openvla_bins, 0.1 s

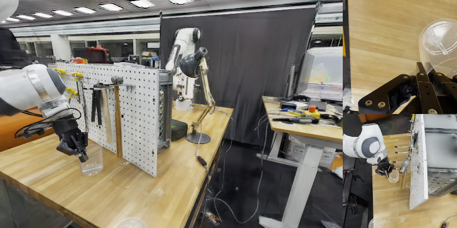R -325 163 624, 37 91 20, 18 -28 94, 6. Camera 433, 3 -96 -29

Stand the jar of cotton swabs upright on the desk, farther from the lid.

128 128 128 128 128 128 0
